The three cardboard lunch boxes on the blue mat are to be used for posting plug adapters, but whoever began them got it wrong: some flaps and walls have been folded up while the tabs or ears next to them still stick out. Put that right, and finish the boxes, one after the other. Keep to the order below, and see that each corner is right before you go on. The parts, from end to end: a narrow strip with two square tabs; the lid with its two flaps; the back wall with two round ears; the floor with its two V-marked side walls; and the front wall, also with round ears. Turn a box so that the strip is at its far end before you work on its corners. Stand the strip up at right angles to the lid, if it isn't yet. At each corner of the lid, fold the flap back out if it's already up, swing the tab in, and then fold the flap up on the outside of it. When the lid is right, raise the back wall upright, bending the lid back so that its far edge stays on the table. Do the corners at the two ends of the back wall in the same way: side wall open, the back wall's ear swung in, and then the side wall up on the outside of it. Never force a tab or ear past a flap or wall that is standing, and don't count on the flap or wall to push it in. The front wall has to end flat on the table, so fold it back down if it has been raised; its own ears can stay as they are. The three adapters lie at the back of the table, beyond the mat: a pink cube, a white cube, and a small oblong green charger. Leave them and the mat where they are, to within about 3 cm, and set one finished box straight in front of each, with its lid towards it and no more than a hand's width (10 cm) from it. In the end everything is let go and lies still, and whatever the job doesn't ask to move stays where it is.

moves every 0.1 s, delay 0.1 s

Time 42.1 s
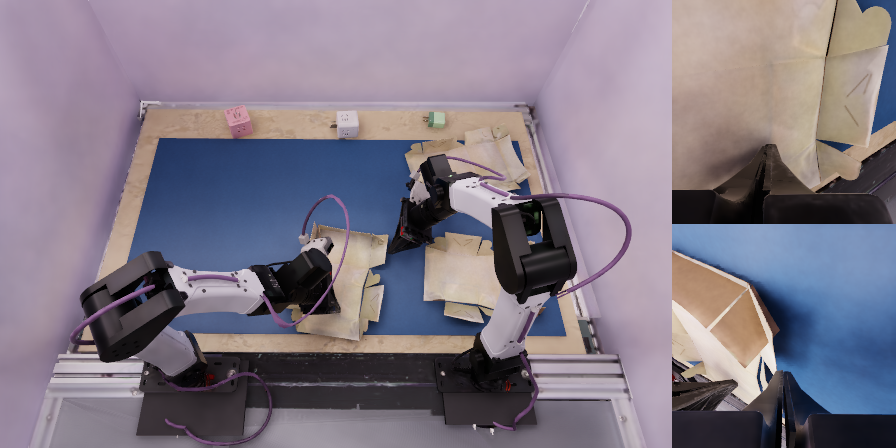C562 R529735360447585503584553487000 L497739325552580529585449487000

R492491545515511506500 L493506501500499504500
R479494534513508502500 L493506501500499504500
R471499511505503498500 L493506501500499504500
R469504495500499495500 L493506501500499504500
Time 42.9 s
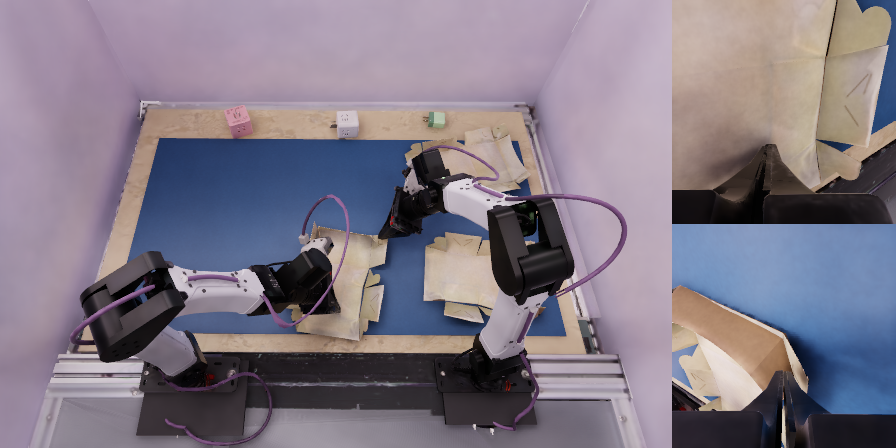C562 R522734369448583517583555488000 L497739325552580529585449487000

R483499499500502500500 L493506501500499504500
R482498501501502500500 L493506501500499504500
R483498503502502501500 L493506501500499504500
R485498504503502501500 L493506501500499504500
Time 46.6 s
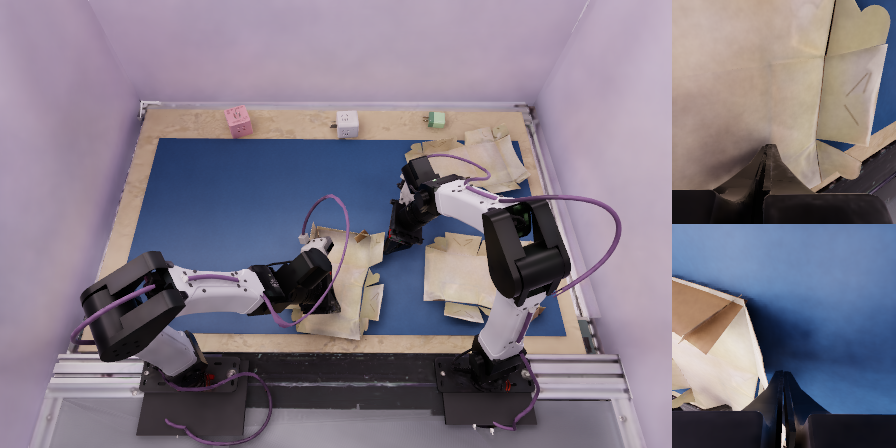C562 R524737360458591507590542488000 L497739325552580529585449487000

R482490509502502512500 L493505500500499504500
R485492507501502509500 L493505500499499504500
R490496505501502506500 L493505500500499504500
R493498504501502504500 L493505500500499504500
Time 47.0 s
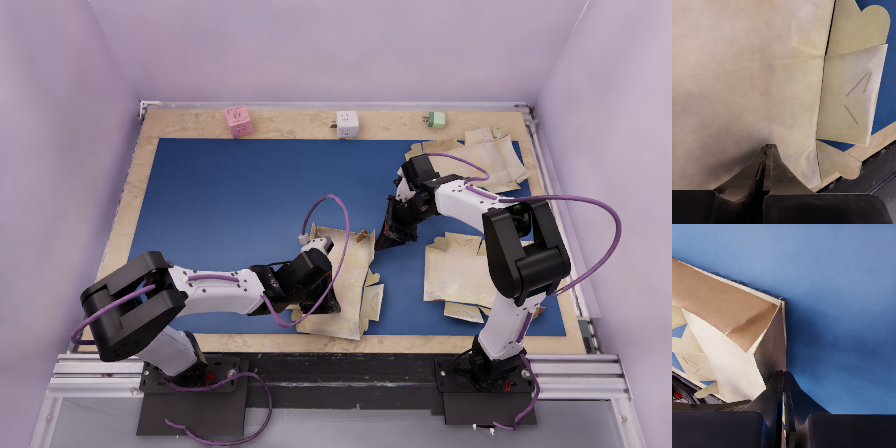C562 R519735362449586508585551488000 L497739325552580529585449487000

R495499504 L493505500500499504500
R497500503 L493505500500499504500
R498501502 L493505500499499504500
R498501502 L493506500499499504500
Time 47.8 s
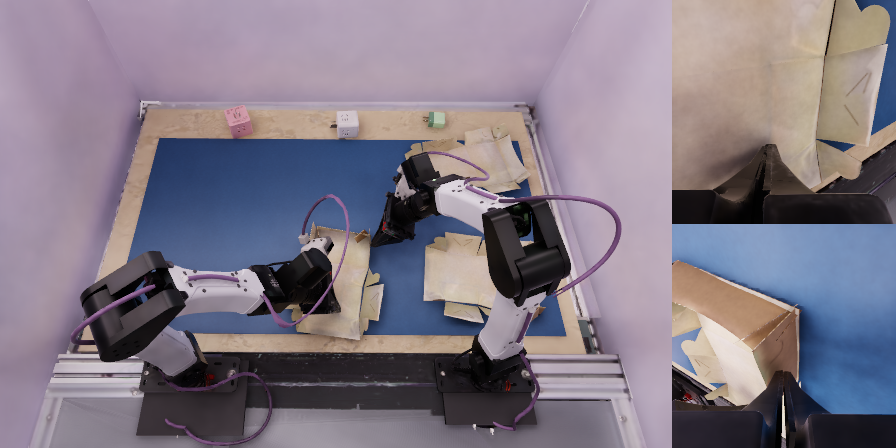C562 R518734363446584510583555487000 L497739325552580529585449487000

R501502497 L493505500500499504500
R501503497 L493505500500499504500
R501502497 L493505500500499504500
R501502497 L493505500500499504500
R501502497 L493505500500499504500
R501502498 L493505500500499504500
L493505500500499504500
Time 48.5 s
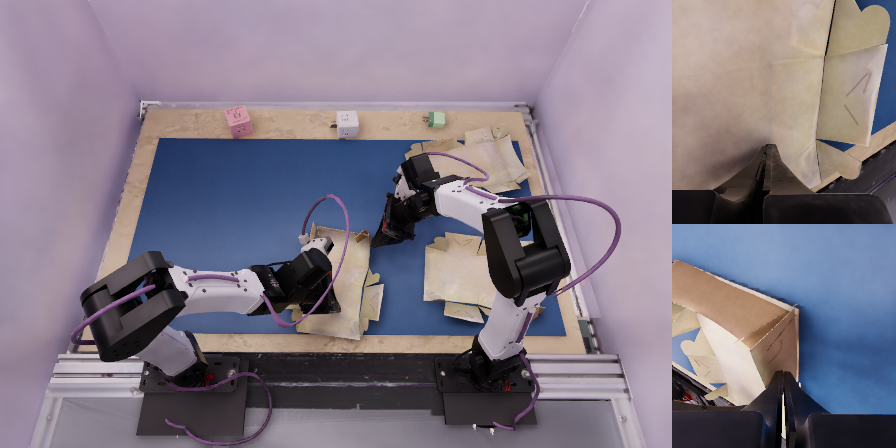C562 R518734363446584510583555487000 L497739325552580529585449487000

L493505500500499504500
L493505500500499504500
R508493494497499499500 L493505500500499504500
R516486488495499498500 L493505500500499504500
R518473490496499498500 L493505500500499504500
R516458496 L493505500500499504500
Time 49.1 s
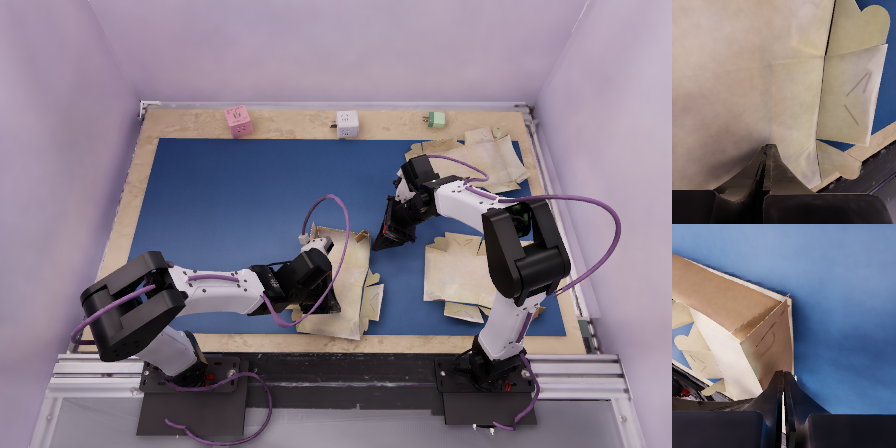C562 R518735361447585507583553486000 L497739325552580529585449487000

R514450509504503498500 L493505500500499504500
R510449519507506497500 L493506500499499504500
R497460521510509490500 L493505500500499504500
R487471522511513483500 L493505500500499504500
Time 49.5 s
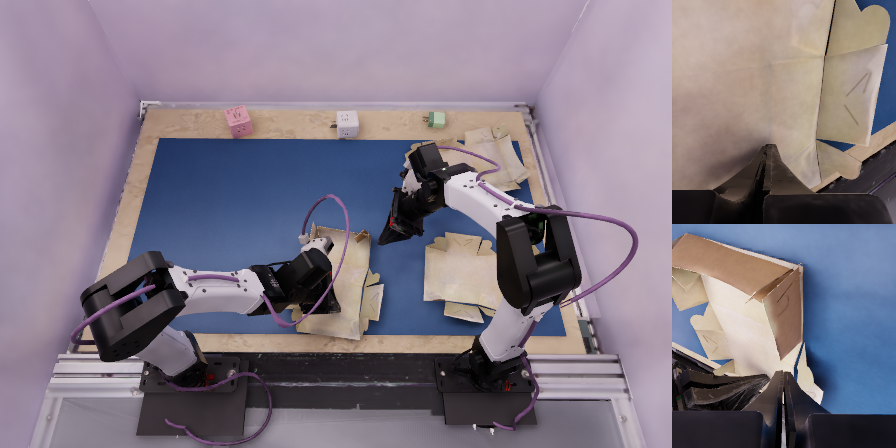C562 R521725360448585506584552485000 L497739325552580529585449487000

R458482527519512482500 L493505500500499504500
R433487531528510485500 L493505500500499504500
R443505529526510489500 L493506500500499504500
R463522528521511492500 L493505500500499504500
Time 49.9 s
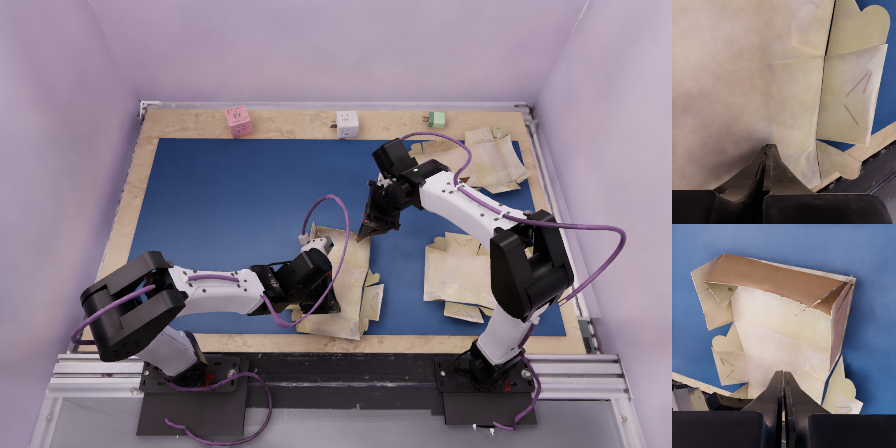C562 R506720362461590521590542490000 L497739325552580529585449487000

R491532526513512494500 L493505500500499504500
R508537522508511494500 L493505500500499504500
R510530516505508495500 L493505500500499504500
R508521515505506497500 L493505500500499504500
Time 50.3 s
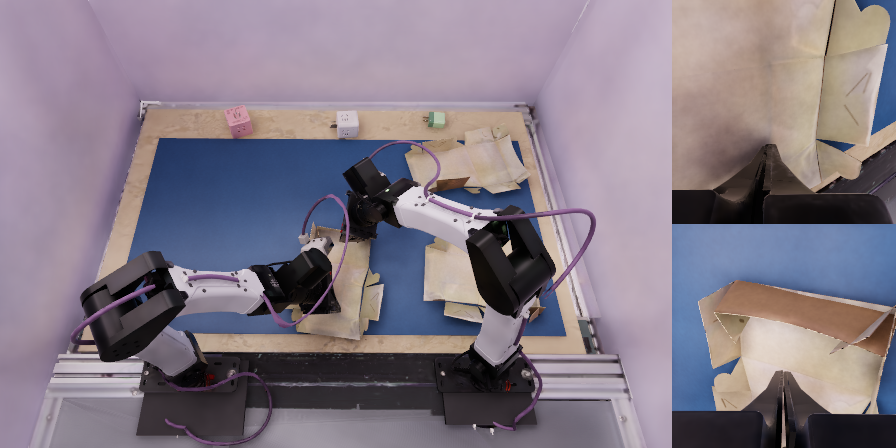C562 R500730364467589531592537489000 L497739325552580529585449487000

R505509515505505498500 L493506500500499504500
R505504515505505498500 L493505500500499504500
R505502514504504498500 L493505500500499504500
R505502513504504498500 L493506500499499504500
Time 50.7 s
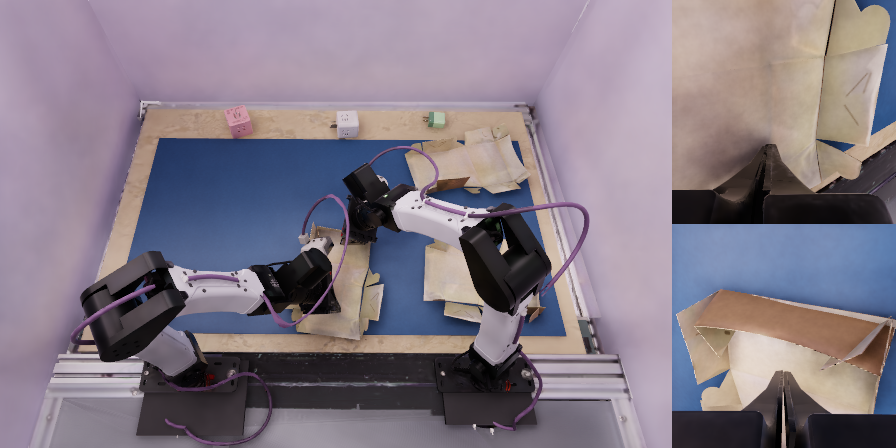C562 R500733365468589532592537489000 L497739325552580529585449487000

R505502512504504498500 L493505500500499504500
R505502511504504498500 L493505500500499504500
R505502510503504498500 L493505500500499504500
R504502506502502498500 L493505500500499504500
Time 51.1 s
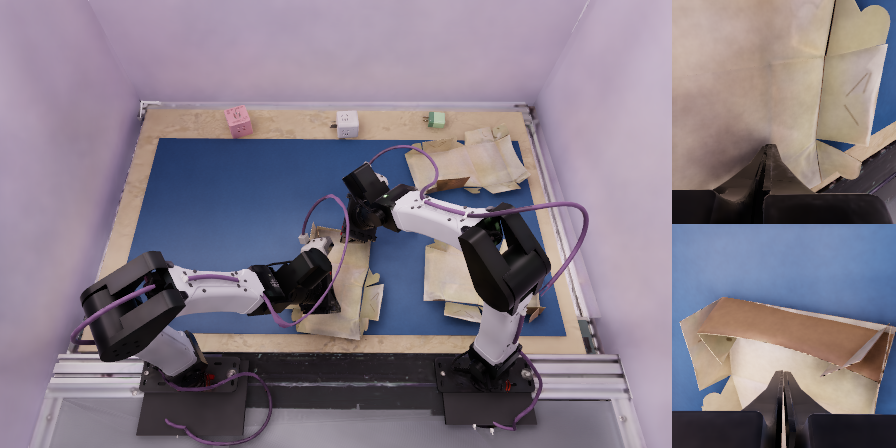C562 R500733366469589535592537488000 L497739325552580529585449487000

R504502504 L493505500500499504500
R503500502 L493505500500499504500
R502499502 L493505500500499504500
L493505500500499504500
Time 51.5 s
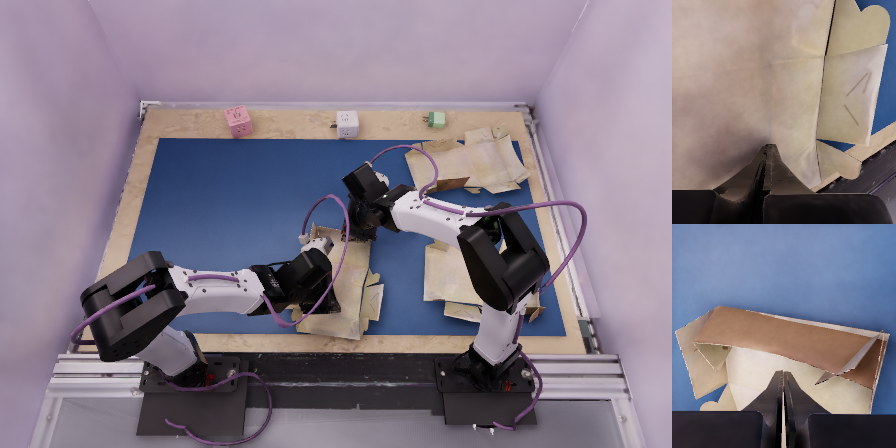C562 R501734367471589536593536487000 L497739325552580529585449487000

L493505500500499504500
L493505500500499504500
L493505500500499504500
L493505500500499504500
L493506500499499504500
R503499504503500497500 L493505500500499504500
R507500509507500493500 L493505500500499504500
R515501505499497498500 L493505500499499504500
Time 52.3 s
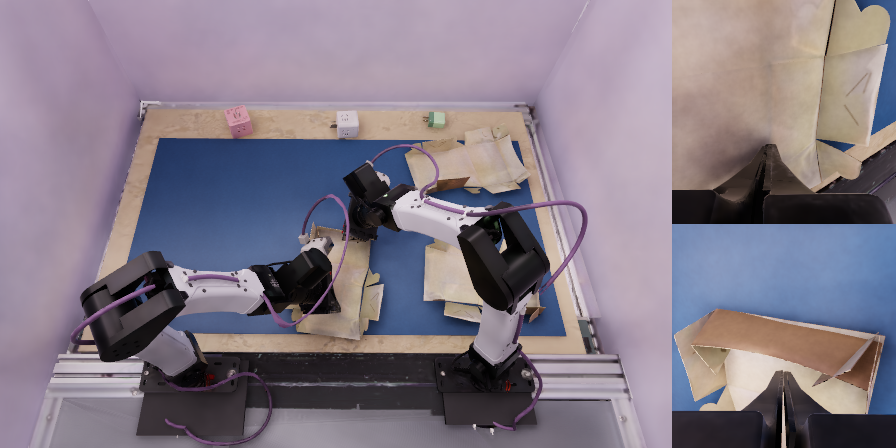C562 R502734368472589537593535487000 L497739325552580529585449487000

R520501499491493505500 L493505500500499504500
R526500499487494508500 L493505500500499504500
R528500498487495508500 L493505500500499504500
R511500498495498503500 L493506500499499504500
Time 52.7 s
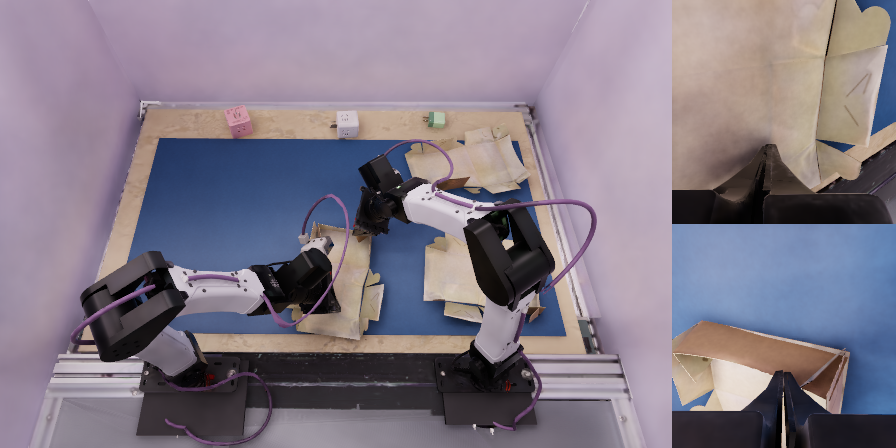C562 R509734371469589533592537486000 L497739326552580529585449487000

R496500500502501498500 L493506499499499504500
R485499500507502495500 L493505499499499504500
R479498500510502493500 L493505499499499504500
R482497501509502495500 L493505499499499504500
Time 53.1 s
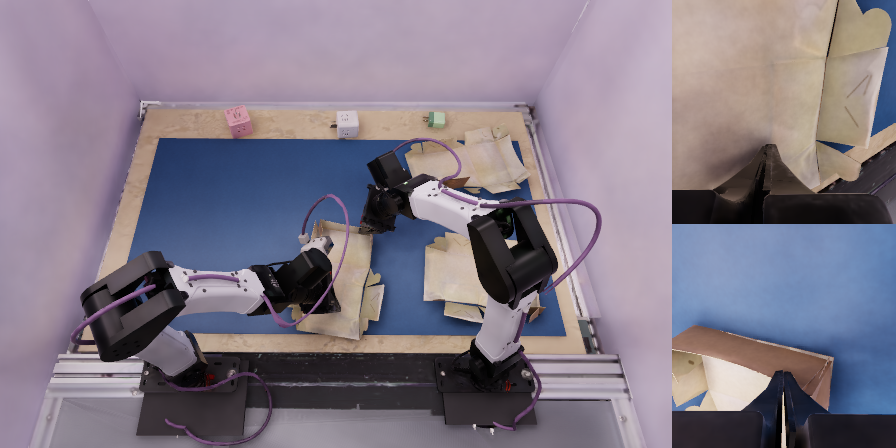C562 R510734372471589534592536485000 L497739326552580529585449487000

R487497503507503496500 L493505499499499504500
R494497504505503498500 L493505499499499504500
R496497504504502499500 L493505499499499504500
R494497502 L493505499499499504500
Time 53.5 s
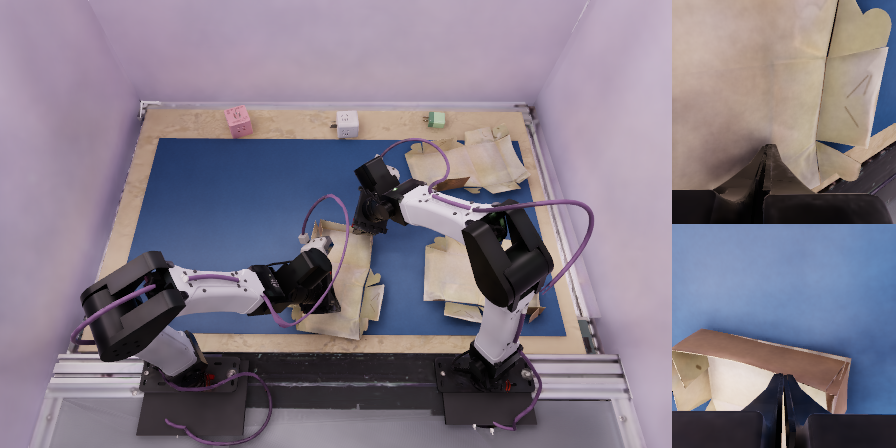C562 R508734373475589539594533486000 L497739326552580529585449487000

R494498500 L493505499499499504500
R493498499 L493505499499499504500
R493498498 L493505499499499504500
R494499498 L493505499499499504500
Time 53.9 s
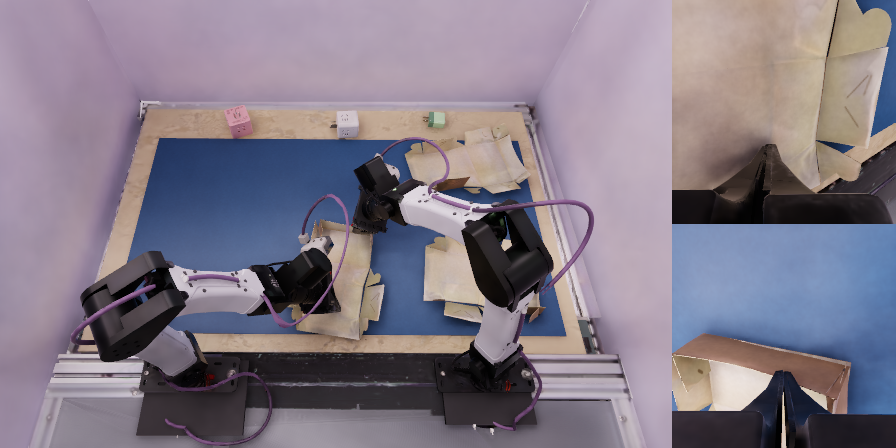C562 R508734373475588541594533486000 L497739326552580529585449487000

R496499499 L493505499499499504500
L493505499499499504500
L493506499499499504500
R500494492498501499500 L493505499499499504500
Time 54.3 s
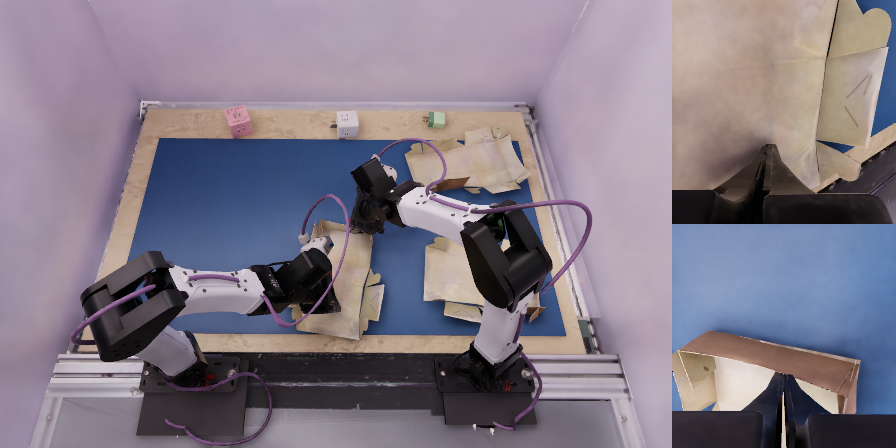C562 R506734373475588541593533487000 L497739326552580529585449487000

R500488483496501497500 L493505499499499504500
R498474483496500497500 L493505499499499504500
R496459486498500499500 L493505499499499504500
R499446500503502499500 L493505499499499504500
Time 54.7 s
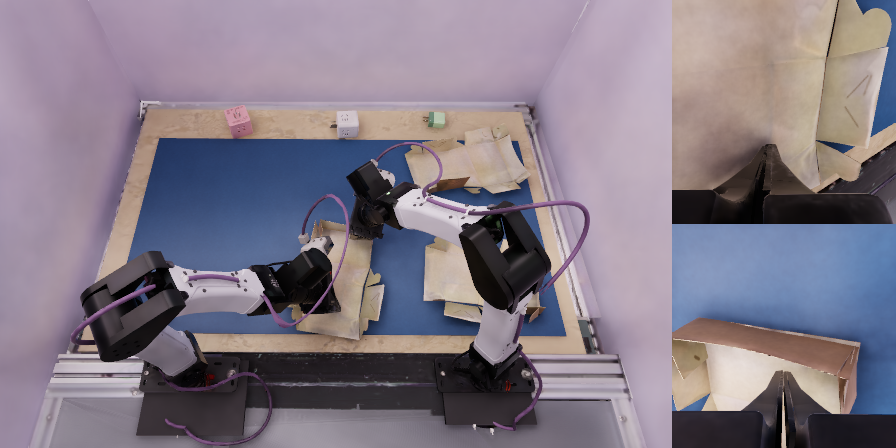C562 R506735369478590538594530485000 L497739326552580529585449487000

R503442510507504499500 L493505499499499504500
R515454501512505491500 L493505499499499504500
R526467490514506484500 L493505499499499504500
R532484468517504477500 L493505499499499504500
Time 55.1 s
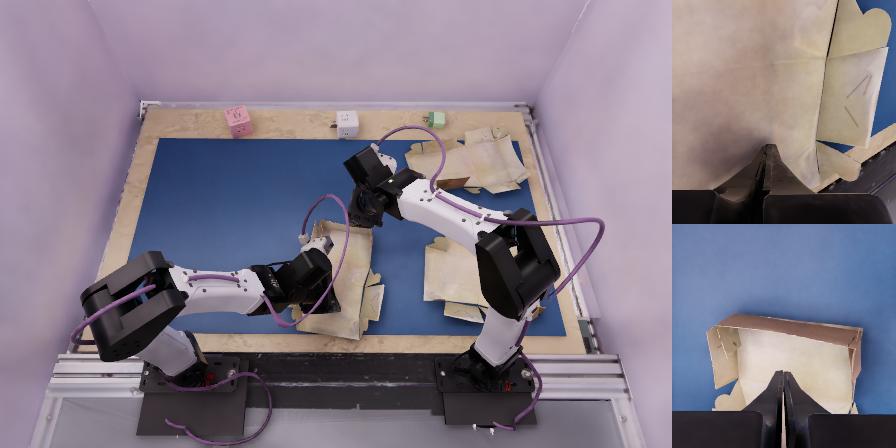C562 R506721371481587545595528485000 L497739326552580529585449487000

R535498453519502474500 L493505499499499504500
R534512456516501476534 L493505499499499504500
R528516470513501480534 L493505499499499504500
R520507493510503488528 L493505499499499504500
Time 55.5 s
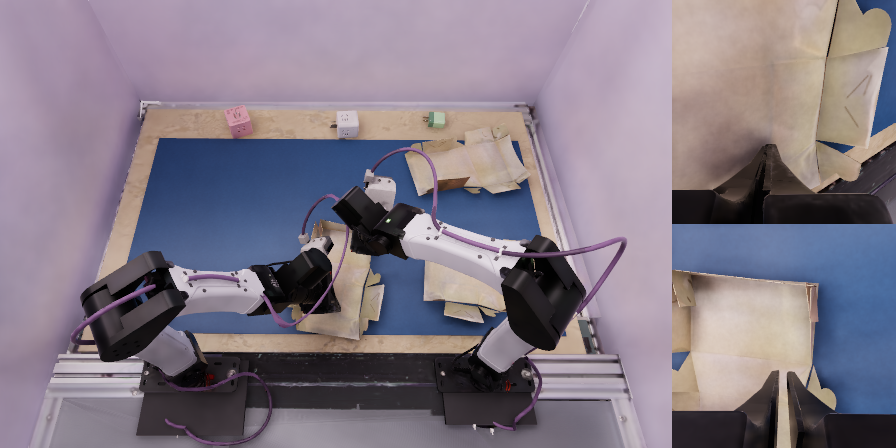C562 R512722355498582557599508492019 L497739326552580529585449487000

R514500504507504494500 L493505499499499504500
R509494507505504497500 L493505499499499504500
R507495504504503499500 L493505499499499504500
R506496503503502499500 L493505499499499504500
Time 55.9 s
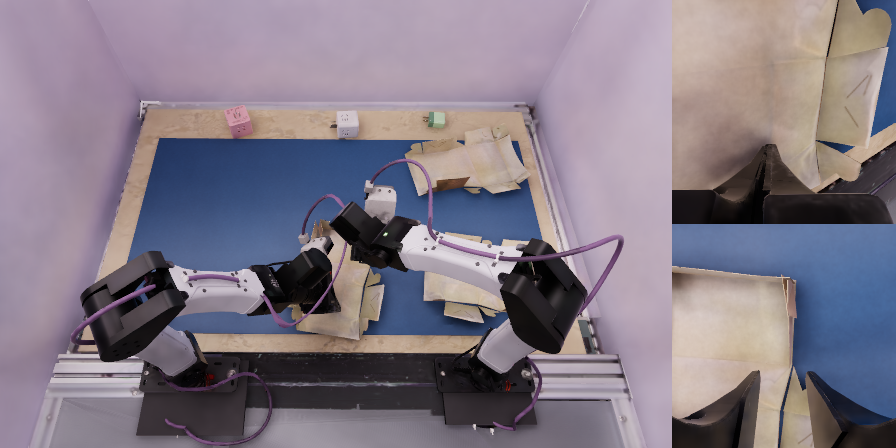C562 R515724355504579561599502490034 L497739326552580529585449487000

R506496502 L493505499499499504500
R505497501 L493505499499499504500
R504497500 L493505499499499504500
R503498500 L493505499499499504500
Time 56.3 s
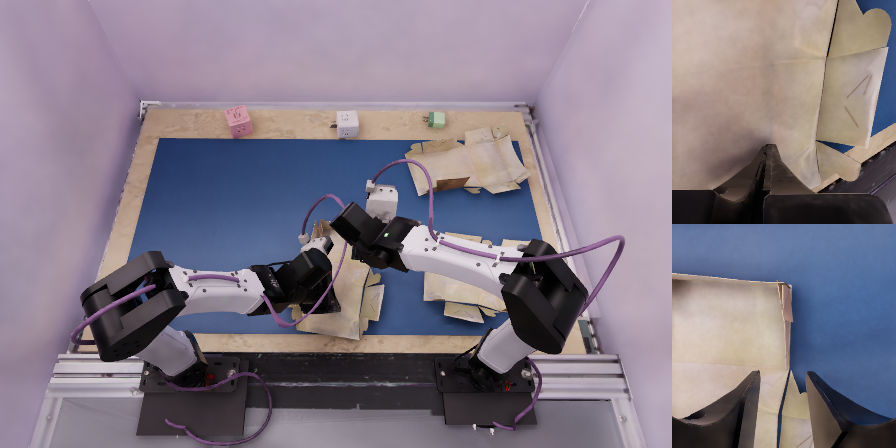C562 R516723355506578563599502489034 L497739326552580529585449487000

R502499500 L493505499499499504500
R502501499 L493505499499499504500
L493505499499499504500
L493506499499499504500
L493505499499499504500
L493505499499499504500
L493505499499499504500
R492501495490495507466 L493505499499499504500
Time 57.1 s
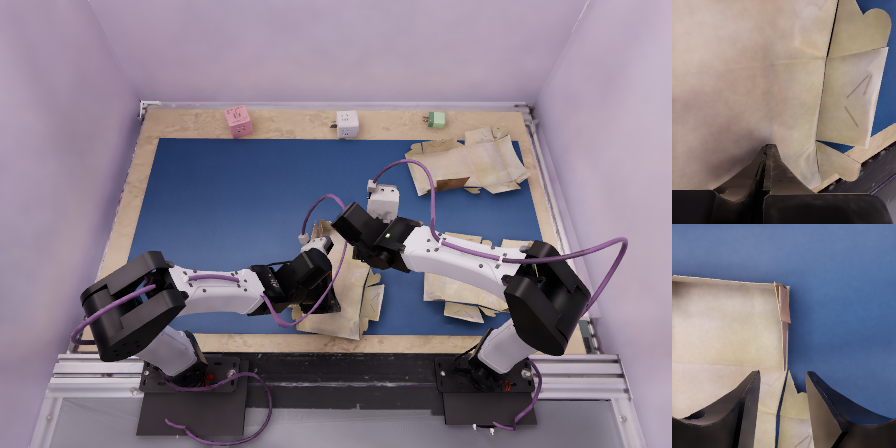C562 R516723355506577563599502489034 L497739326552580529585449487000

R485502491482490515466 L493505499499499504500
R481501493474488525479 L493505499499499504500
R478496496470487532500 L493506499499499504500
R475493499469487536500 L493505499499499504500
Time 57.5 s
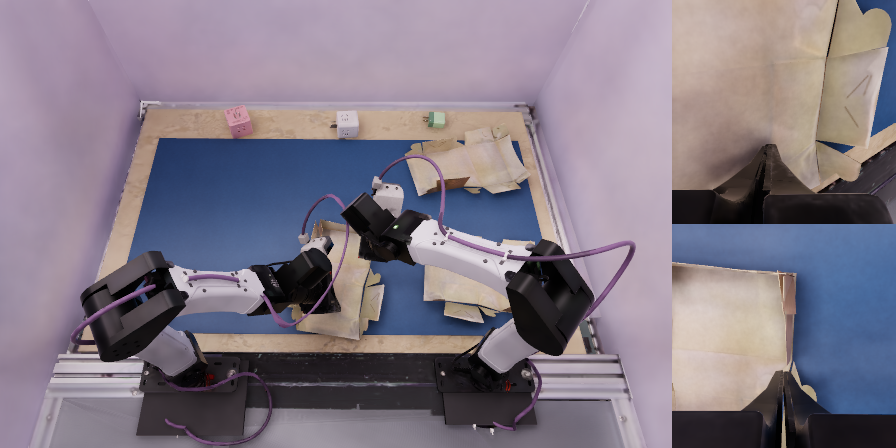C562 R516725355495586551599511490000 L497739326552580529585449487000

R470490500469486538500 L493505499499499504500
R470493501472486536500 L493505499499499504500
R474500500473487532500 L493505499499499504500
R478506501480488526500 L493505499499499504500
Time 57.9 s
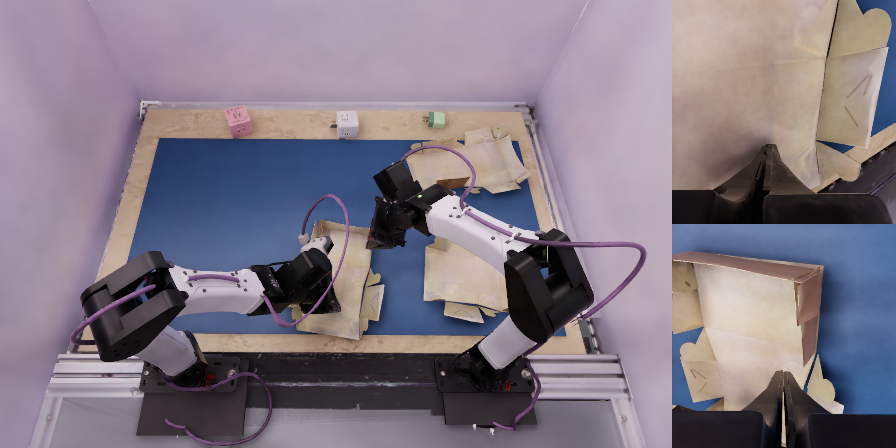C562 R514725357467591527592537486000 L497739326552580529585449487000

R479507506487490523500 L493505499499499504500
R481510504493492517500 L493505499499499504500
R483514503496493513500 L493505499499499504500
R486514501497495510500 L493505499499499504500
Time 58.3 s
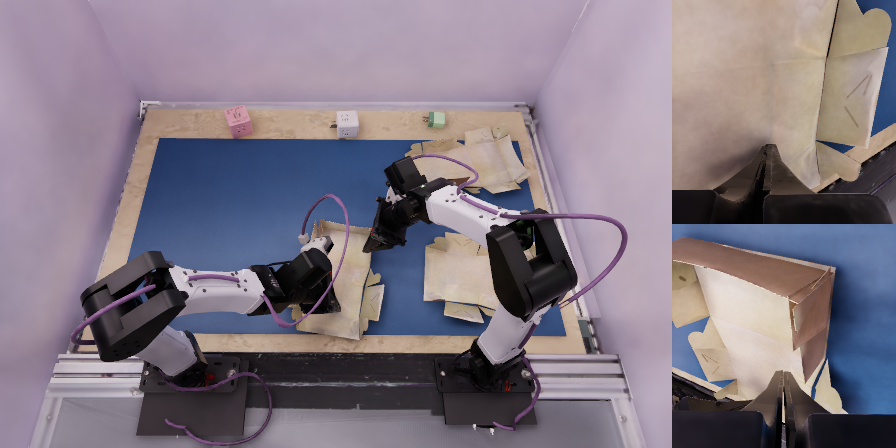C562 R512730358454588512586548483000 L497739326552580529585449487000

R490515497497495507500 L493505499499499504500
R493512496497496506500 L493505499499499504500
R493507497497496506500 L493505499499499504500
R493503498498496506500 L493505499499499504500
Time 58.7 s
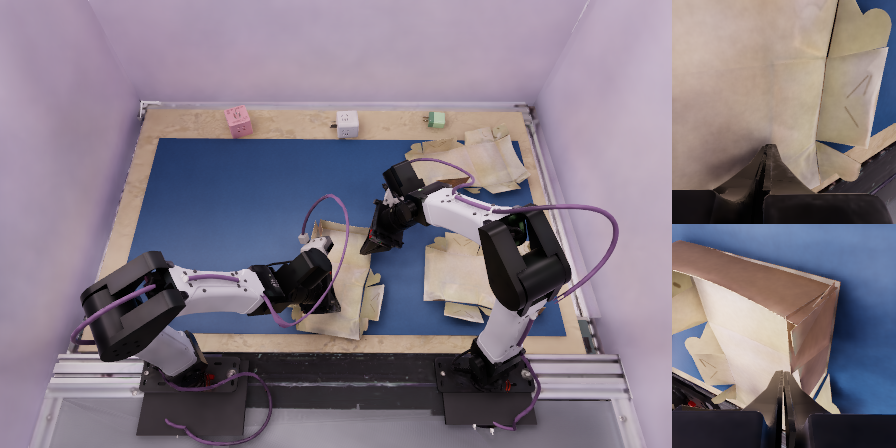C562 R511733358451587511585550483000 L497739326552580529585449487000

R493503498497496505500 L493505499499499504500
R494503497497497505500 L493506499499499504500
R494503497497497505500 L493505499499499504500
R494502498497497505500 L493505499499499504500
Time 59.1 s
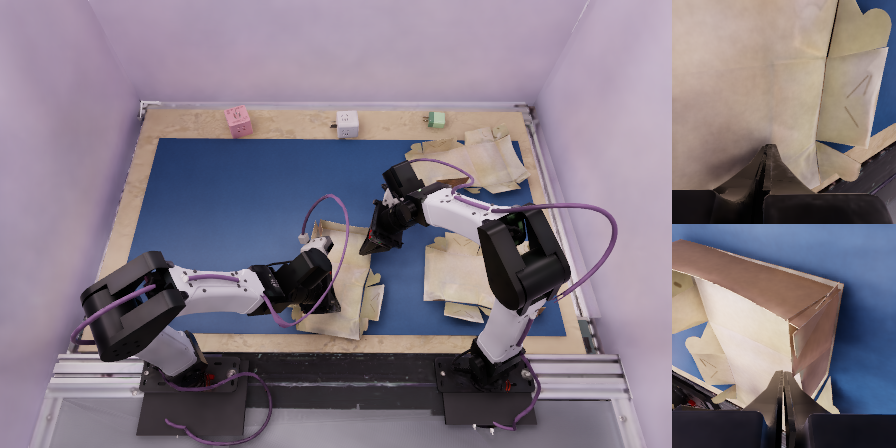C562 R511734358450586511585551484000 L497739326552580529585449487000

R496501499498498504500 L493505499499499504500
R497499499 L493505499499499504500
R498498501 L493505499499499504500
R499498501 L493505499499499504500
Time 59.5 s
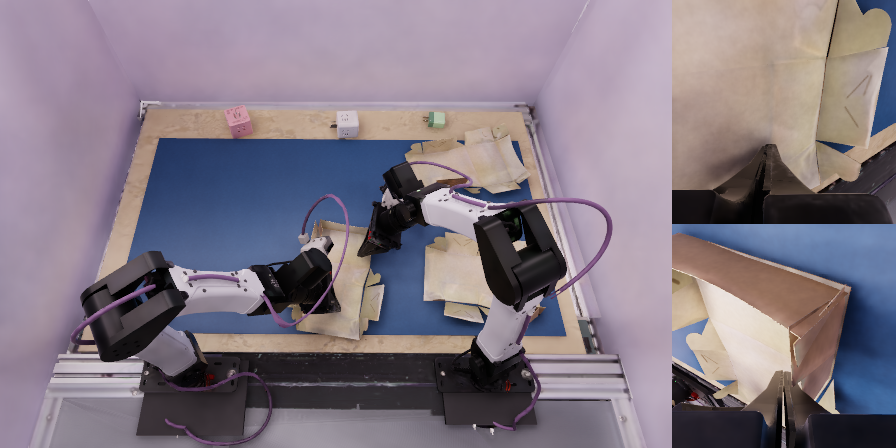C562 R510735357447585507583553484000 L497739326552580529585449487000

R500498501 L493505499499499504500
L493505498499499504500
L493505499499499504500
L493505499499499504500
L493505499499499504500
L493505499499499504500
L493505499499499504500
R511500496498497499500 L493505499499499504500
R522501490496494498500 L493505499499499504500
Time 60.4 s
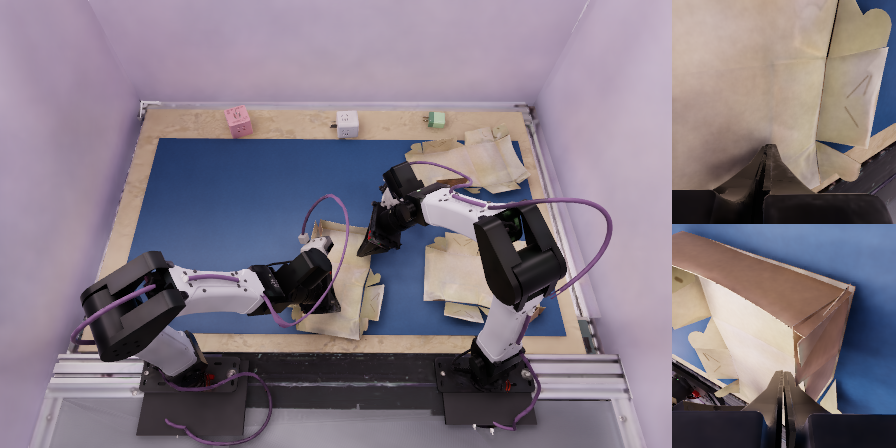C562 R510734357446584507583554485000 L497739326552580529585449487000

R532502488494493498500 L493505499499500504500
R536502487493493498500 L493505499499500504500
R535500489495493499500 L493505499499500504500
R533499490496493501500 L493505498499500504500
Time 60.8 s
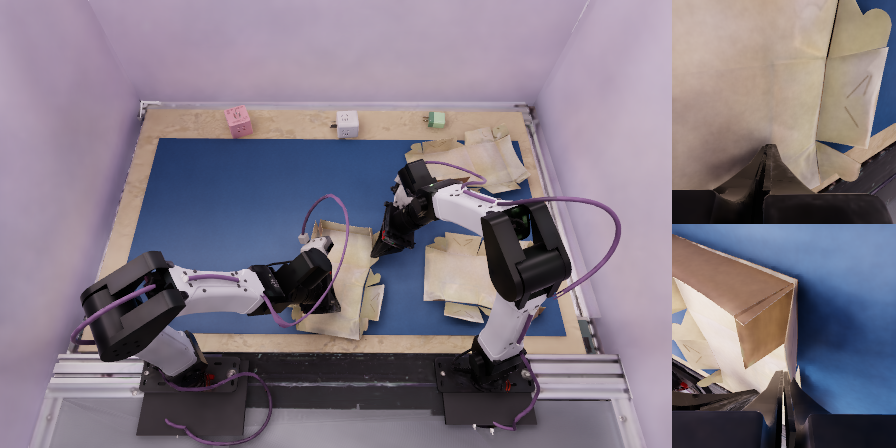C562 R519735357448585503584552485000 L497739326552580529585449487000

R534496499498497503500 L493505498499499504500
R536494506500501505500 L493505499499499504500
R527492527508506507500 L493505499499500504500
R516490544515509507500 L493505499499500504500
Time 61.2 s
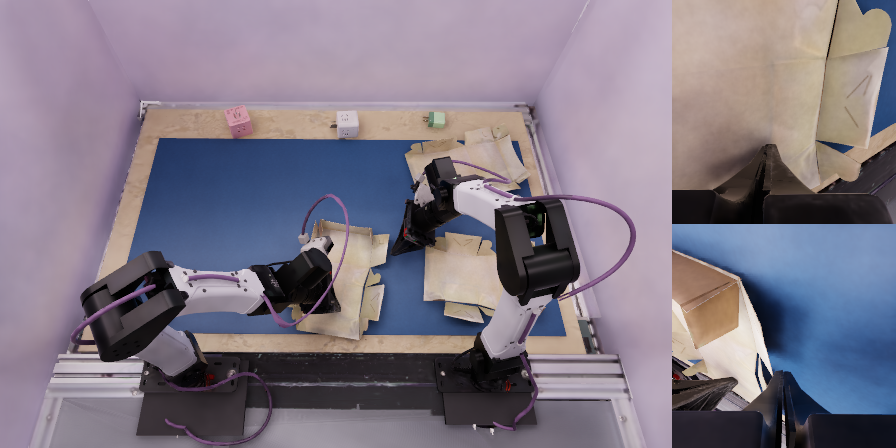C562 R529735358447585502583553484000 L497739326552580529585449487000

R502491536514506506500 L493505499499500504500
R495492524510503505500 L493505498499500504500
R493493512505501504500 L493505499499500504500
R494494506502501503500 L493505499499499504500
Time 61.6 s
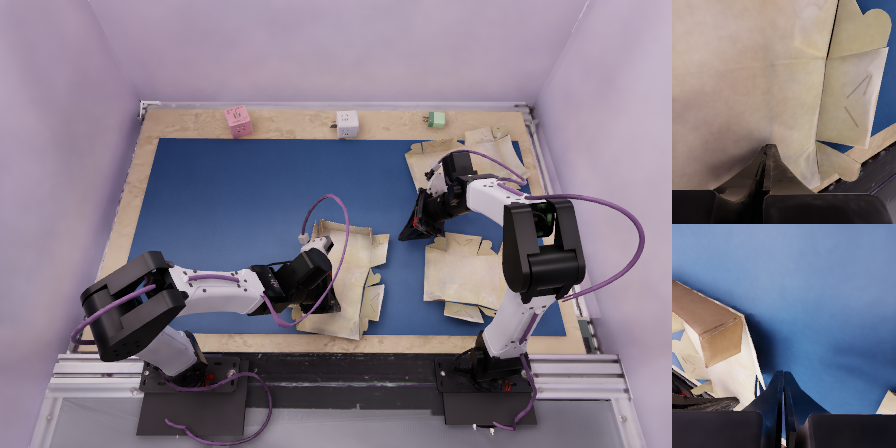C562 R534734368444581516580558485000 L497739326552580529585449487000

R495495503 L493505499499499504500
R495495502 L493505499499500504500
R496496502 L493505499499500504500
R497497501 L493505499499500504500
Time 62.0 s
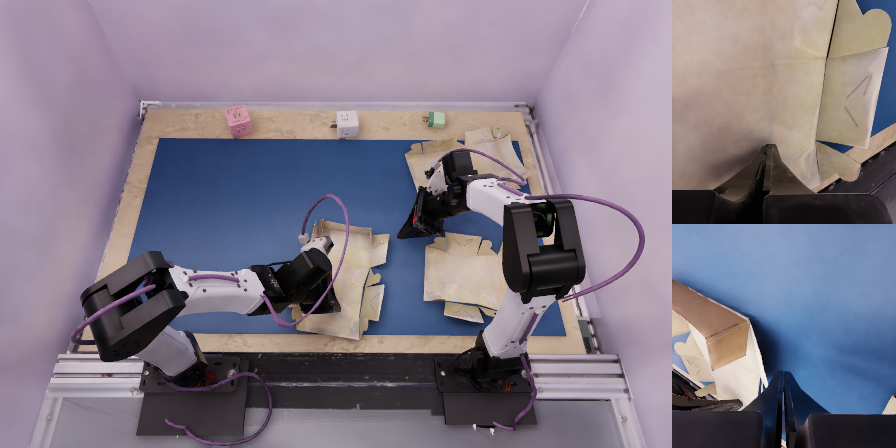C562 R534734369443580517579559485000 L497739326552580529585449487000

R498497501 L493505498499500504500
R498498501 L493505498499500504500
R499498501 L493505499499500504500
R500498501 L493505498499500504500
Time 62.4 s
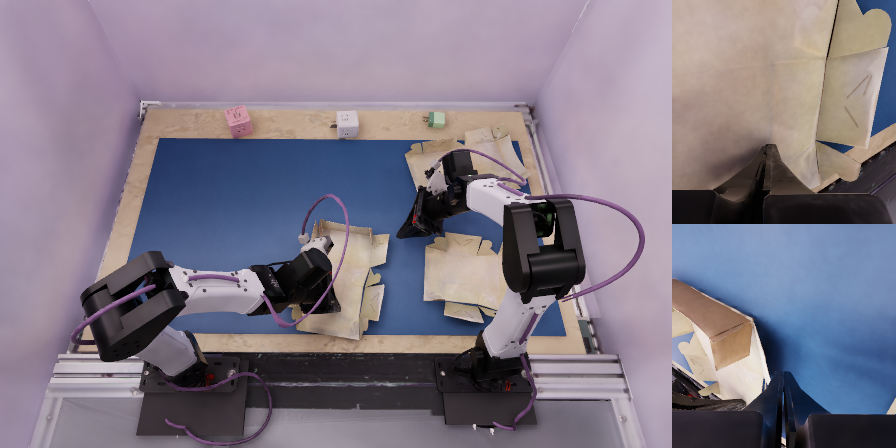C562 R533733369442580517578560484000 L497739326552580529585449487000

L493505498499500504500
L493505499499499504500
L493505499499499504500
L493505499499499504500
L493505499499500504500
L493505499499500504500
L493505498499500504500
L493505499499500504500
R500499507499499501500 L493505499499500504500
R500498514497498502500 L493505498499500504500
R491499527495498503500 L493505498499500504500
R483508533492497503500 L493505499499500504500
R473518526490497503500 L493505499499499504500
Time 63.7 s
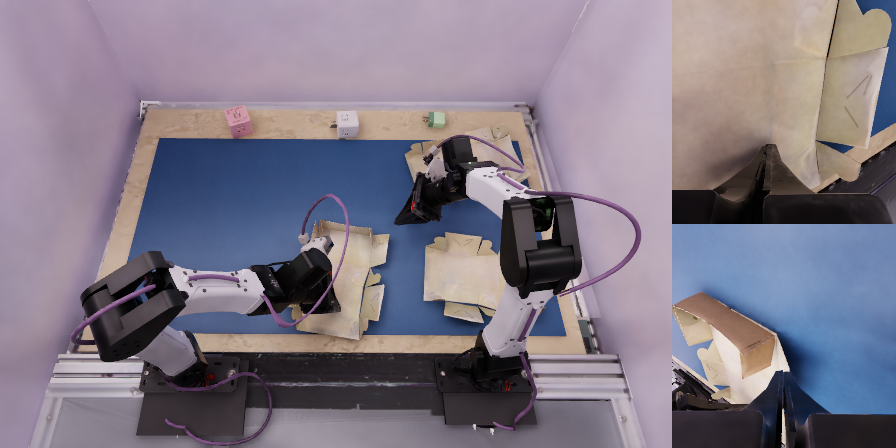C562 R532729375441578520577562487000 L497739326552580529585449487000

R464521517489496503500 L493505499499500504500
R457520504490495503500 L493505499499500504500
R455519499491495503500 L493505498499500504500
R467519491491497502500 L493505499499500504500
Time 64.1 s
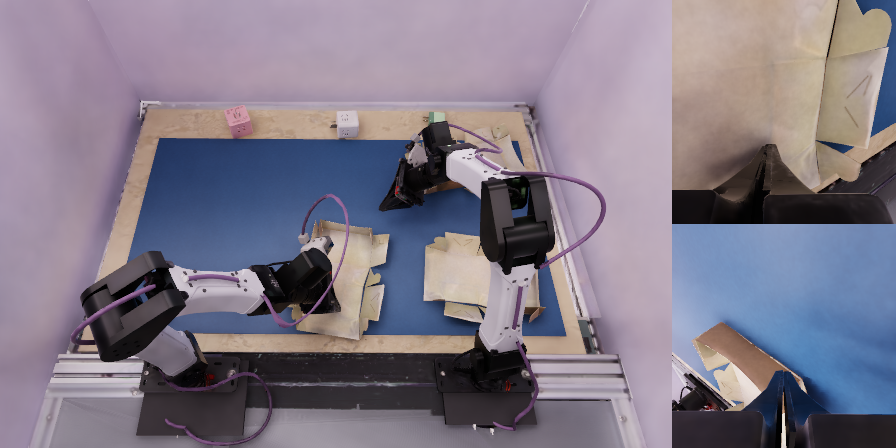C562 R521731386437577514576564489000 L497739326552580529585449487000

R477520488492498501500 L493506498499500504500
R488518490493500500500 L493505498499500504500
R494516493495500500500 L493505499499500504500
R497517494495500500500 L493505499499499504500
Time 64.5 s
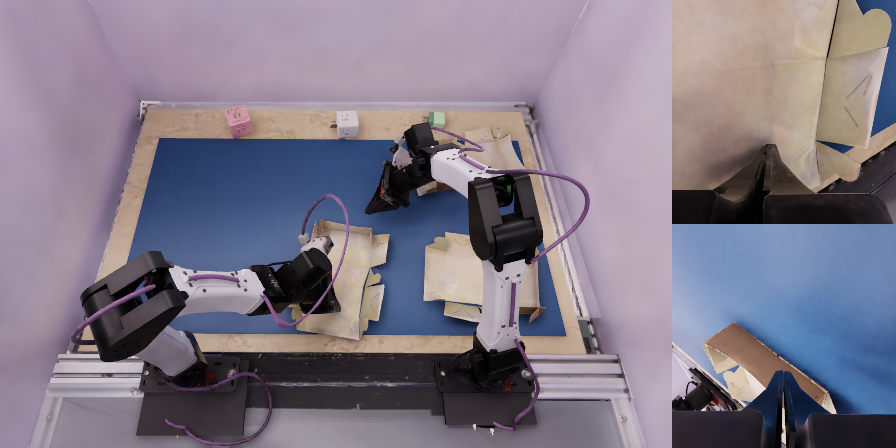C562 R515732385436576510575565488000 L497739326552580529585449487000

R498517494495500500500 L493505499499500504500
R498517494495500500500 L493505498499500504500
R498517494495500500500 L493505499499500504500
R499516494495500499500 L493506499499500504500
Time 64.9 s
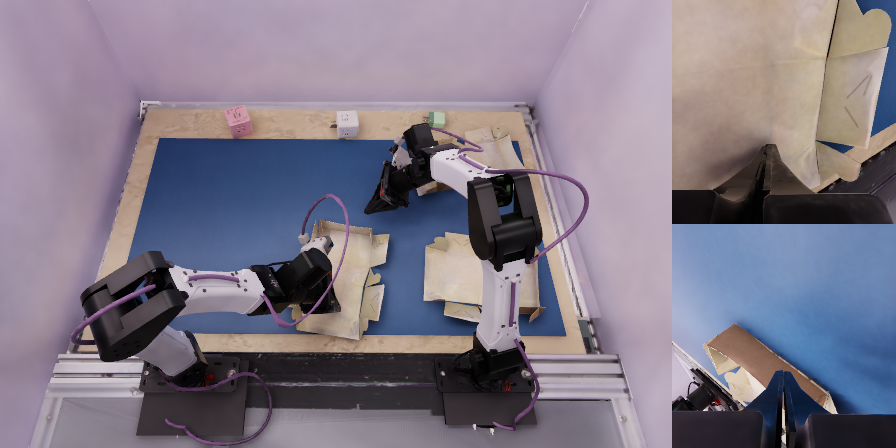C562 R514733385436576510575565488000 L497739326552580529585449487000

R499511494497500499500 L493505499499500504500
R499505495 L493505498499500504500
R499502496 L493505498499500504500
R501501497 L493505499499500504500
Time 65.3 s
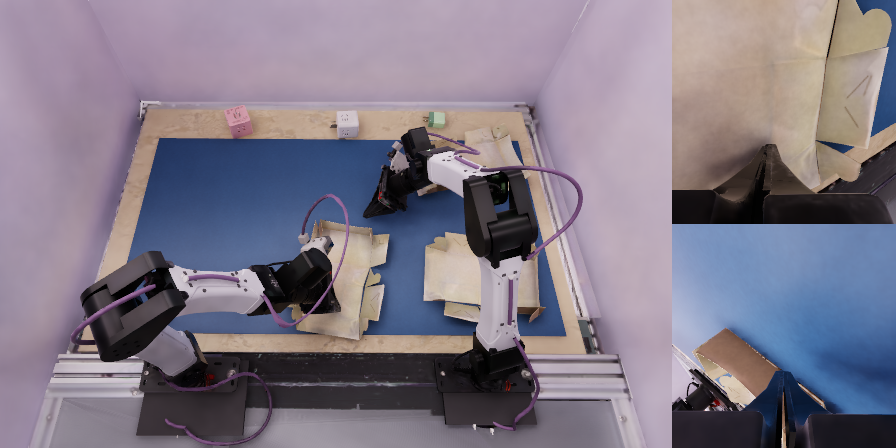C562 R514736384436576507575564486000 L497739326552580529585449487000

R501500498 L493505499499500504500
L493505499499500504500
L493505498499500504500
R501498500 L493506498499500504500
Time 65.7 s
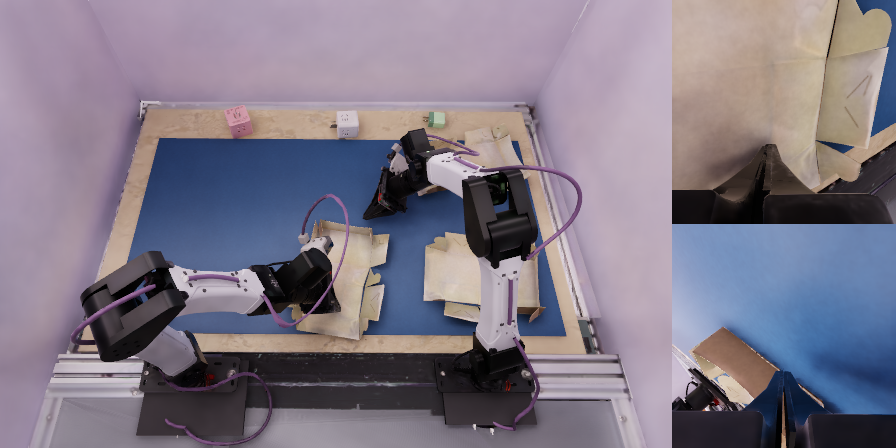C562 R514737383436577507575564485000 L497739326552580529585449487000

R501498500 L493505499499500504500
R501498501 L493505499499500504500
R501498501 L493505499499500504500
R501497501 L493505498499500504500
R501497501 L493505499499500504500
R501497501 L493505499499500504500
R501498501 L493505498499500504500
R501498501 L493505498499500504500
R501498501 L493505499499500504500
R501498501 L493505499499500504500
R499497493498498501500 L493506498499500504500
R498497485495495501500 L493505498499500504500
R497496482494495501500 L493505499499500504500
R496496482494494502500 L493505499499500504500
R495495486496495503500 L493505498499500504500
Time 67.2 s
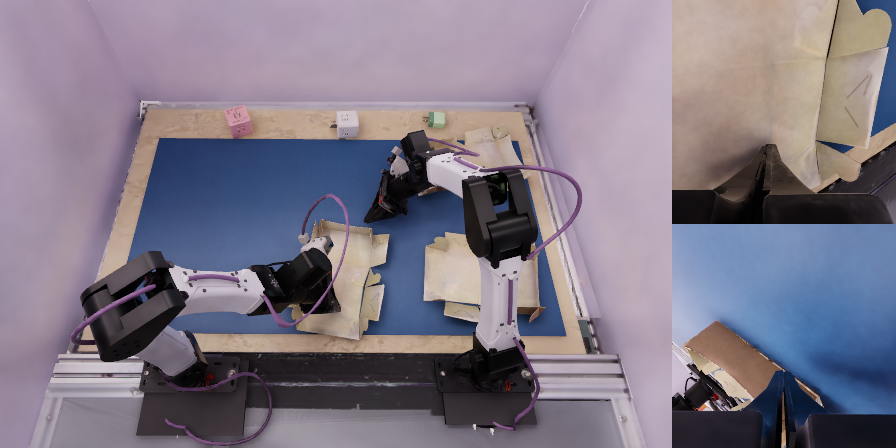C562 R514737381437577503576563484000 L497739326552580529585449487000

R494494489498495504500 L493505498499500504500
R495494493499496503500 L493505498499500504500
R495495494499496503500 L493505498499500504500
R495495494499497503500 L493505499499500504500
